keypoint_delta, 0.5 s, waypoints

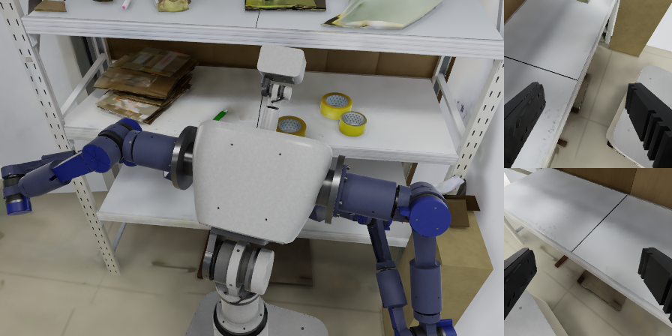R 200 1111 1018, -45 53 72, 86 3 51, 60. L -182 1068 1098, 73 66 17, 22 0 -97, 47. Base. Camera 981, 0 69 73, 100 0 0

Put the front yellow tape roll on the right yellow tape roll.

R442371573453464446416459489 L543370549512486528503483516 B500500500
